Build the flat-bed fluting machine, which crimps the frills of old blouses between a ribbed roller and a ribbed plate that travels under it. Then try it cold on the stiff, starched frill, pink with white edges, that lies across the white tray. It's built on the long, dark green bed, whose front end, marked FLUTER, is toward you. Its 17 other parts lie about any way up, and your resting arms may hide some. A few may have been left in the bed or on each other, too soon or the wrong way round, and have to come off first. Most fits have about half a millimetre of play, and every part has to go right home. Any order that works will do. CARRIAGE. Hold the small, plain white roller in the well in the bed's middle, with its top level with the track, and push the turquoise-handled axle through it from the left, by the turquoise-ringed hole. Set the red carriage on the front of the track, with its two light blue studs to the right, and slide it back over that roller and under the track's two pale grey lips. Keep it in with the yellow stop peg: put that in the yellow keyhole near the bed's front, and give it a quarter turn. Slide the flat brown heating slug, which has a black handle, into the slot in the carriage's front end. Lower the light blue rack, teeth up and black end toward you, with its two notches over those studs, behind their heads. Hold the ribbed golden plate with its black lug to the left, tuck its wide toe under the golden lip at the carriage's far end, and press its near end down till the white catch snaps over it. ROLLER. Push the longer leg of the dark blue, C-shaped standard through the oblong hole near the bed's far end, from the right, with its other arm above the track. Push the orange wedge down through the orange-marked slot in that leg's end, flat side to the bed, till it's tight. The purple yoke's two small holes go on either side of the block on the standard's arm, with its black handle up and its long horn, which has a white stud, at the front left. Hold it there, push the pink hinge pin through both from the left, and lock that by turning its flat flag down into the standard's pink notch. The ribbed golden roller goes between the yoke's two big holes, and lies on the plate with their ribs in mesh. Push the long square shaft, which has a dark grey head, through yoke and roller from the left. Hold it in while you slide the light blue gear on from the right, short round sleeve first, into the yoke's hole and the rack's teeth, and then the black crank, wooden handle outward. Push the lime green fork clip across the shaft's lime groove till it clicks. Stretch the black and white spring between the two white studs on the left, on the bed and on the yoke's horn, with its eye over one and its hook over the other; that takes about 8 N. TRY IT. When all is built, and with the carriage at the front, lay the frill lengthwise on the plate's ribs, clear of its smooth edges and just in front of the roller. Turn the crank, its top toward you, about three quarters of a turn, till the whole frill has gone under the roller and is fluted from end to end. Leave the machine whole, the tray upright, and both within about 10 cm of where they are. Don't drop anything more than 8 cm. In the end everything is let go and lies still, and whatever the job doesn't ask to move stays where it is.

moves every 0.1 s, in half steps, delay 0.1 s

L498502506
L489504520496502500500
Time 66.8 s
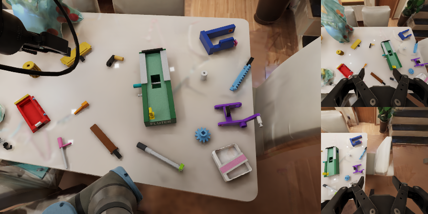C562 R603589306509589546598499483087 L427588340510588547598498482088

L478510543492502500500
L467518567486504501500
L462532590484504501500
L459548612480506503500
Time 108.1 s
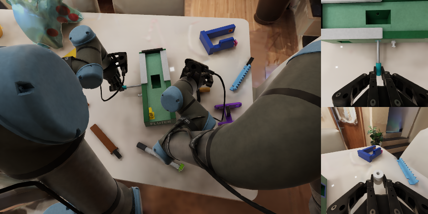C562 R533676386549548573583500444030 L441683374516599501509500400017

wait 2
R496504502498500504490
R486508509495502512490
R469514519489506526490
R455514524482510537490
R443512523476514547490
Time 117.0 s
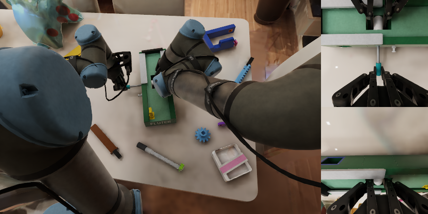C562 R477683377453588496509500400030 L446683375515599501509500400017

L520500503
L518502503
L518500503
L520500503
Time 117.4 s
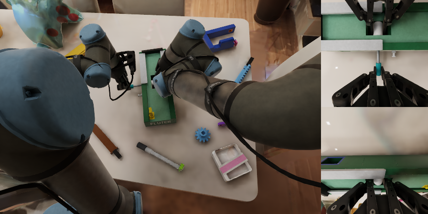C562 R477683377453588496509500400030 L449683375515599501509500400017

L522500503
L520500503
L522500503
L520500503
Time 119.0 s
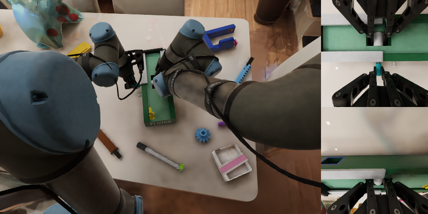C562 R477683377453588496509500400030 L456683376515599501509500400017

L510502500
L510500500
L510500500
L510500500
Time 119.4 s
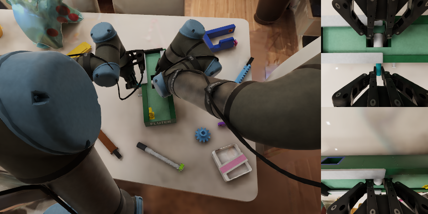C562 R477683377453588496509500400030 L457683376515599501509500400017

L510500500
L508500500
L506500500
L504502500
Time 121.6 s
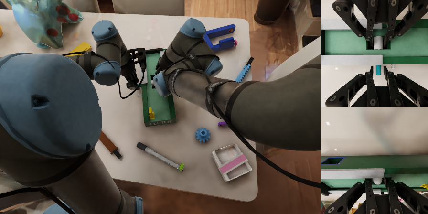C562 R478682377453588495509500400039 L459682376515599501509500400036

R510464502 L494470502
R510464504 L494470502
R508466504 L494470502
R510464504 L494468500
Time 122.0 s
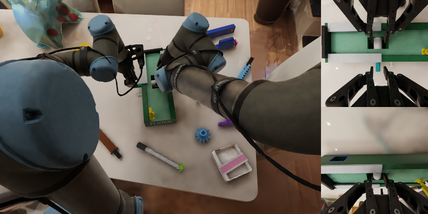C562 R480677377453588495509500400039 L458677376515599501509500400036

R510466502 L494470500
R506476502 L496482500
R500486502 L498492502
R500492502
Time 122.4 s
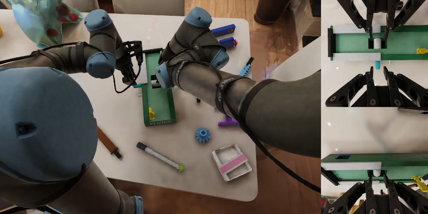C562 R482673377453588495509500400039 L457672376515599501509500400036

R500492502
R500492502
R500492502
R500494502
hold
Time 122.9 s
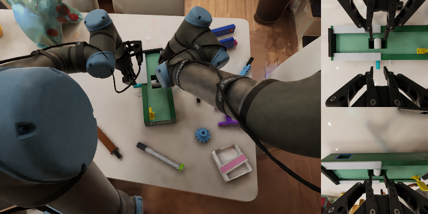C562 R482672377453588496509500400039 L457672376515599501509500400036

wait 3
L494500502500496500500
L476502505500488502500
L447504512500472502500
L417506516500458502500
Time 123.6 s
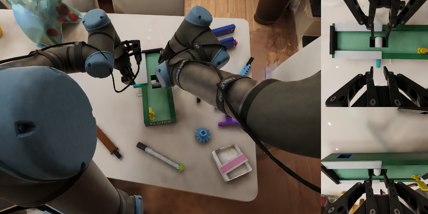C562 R481672377453588496509500400039 L454672377515599502513500401036

L391506517500444502500
L369508514498432502500
L349510511498422502500
L334510505500414500500
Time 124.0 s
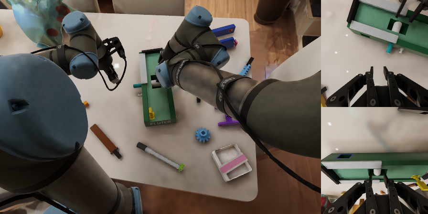C562 R481672377453588496509500400039 L434673380512599506547500412036

L322512494500408502500
L313512480500402500500
L309510469500400500500
L312512456502400500500
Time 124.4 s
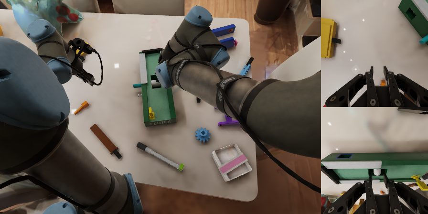C562 R481672377453588496509500400039 L402675378506599512588500452036

L316510446502402502500
L325510434502404500500
L337508429504408500500
L353506425504414500500
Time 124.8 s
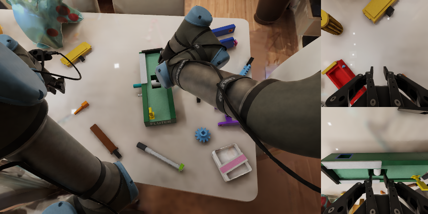C562 R481672377453588496509500400039 L369676369498599514599501511036

L373506426504424502500
L391504431504434500500
L415506440504446500500
L438504453502460500500
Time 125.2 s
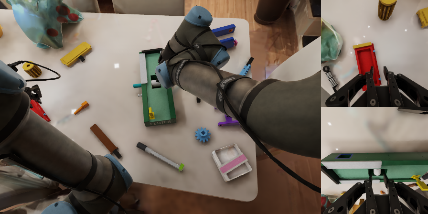C562 R481672377453588496509500400039 L349677357491599514586501551036

L463504470500476500500
L485502487500490500500
L498502496
hold
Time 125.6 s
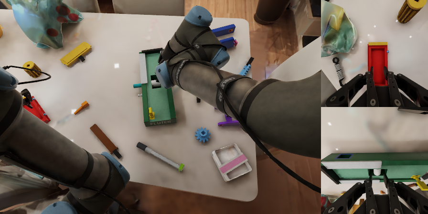C562 R481672377453588496509500400039 L340677351488598513575500566036

hold
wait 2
L500502500500500500540
L500500500500500500540
L500500500500500500540
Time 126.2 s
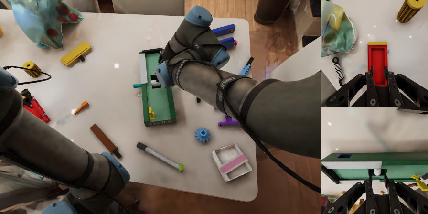C562 R481672377453588496509500400039 L340677351488598513575500566036

L500500500500500500539
L498512502500500500527
L498524504500500500515
L496528504
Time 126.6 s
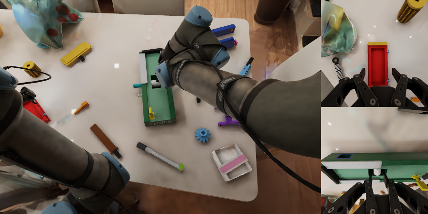C562 R481672377453588496509500400039 L340678351488598513575500566086

L498528504
L498528504
L500522502
L500520502
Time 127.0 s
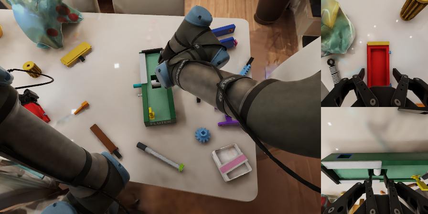C562 R481672377453588496509500400039 L340683352488598513575500567087

L500520504
L498524504
L500514502
L500506500
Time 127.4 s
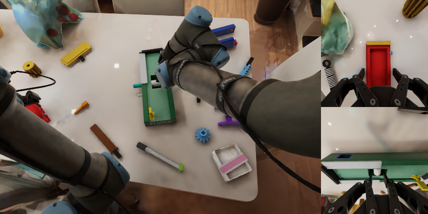C562 R481672377453588496509500400039 L339686352488598513575500567087

L500502500500500500460
L500500500500500500460
L500500500500500500460
L500500500500500500460
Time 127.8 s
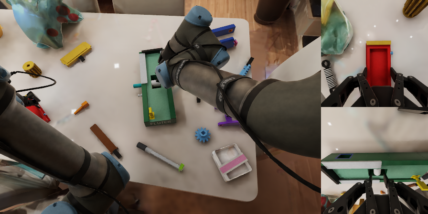C562 R481672377453588496509500400039 L339687352488598513575500567071

L500500500500500500460
L500500500500500500460
L500500500500500500460
hold
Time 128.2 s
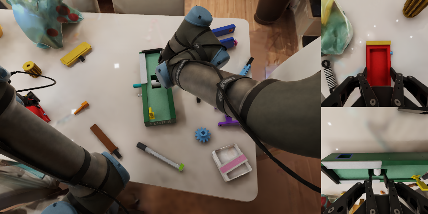C562 R481672377453588496509500400039 L339687352488598513575500567070

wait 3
L500488500
L500476500
L500466500
L498464502
L498464502
